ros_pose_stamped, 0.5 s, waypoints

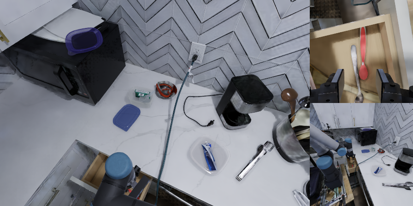R 238 168 38, -1 0 -100, -97 23 1, 36. Camera 157 12 827, 53 24 -81, 41 -91 0
pose: {position: {x: 0.2384, y: 0.1676, z: 0.0385}, orientation: {x: 0.620, y: -0.784, z: -0.004, w: 0.004}}
gripper: {position: 0.0359}

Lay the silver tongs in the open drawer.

pose: {position: {x: 0.2536, y: 0.1468, z: 0.0609}, orientation: {x: 0.587, y: -0.810, z: -0.001, w: -0.001}}
gripper: {position: 0.0557}
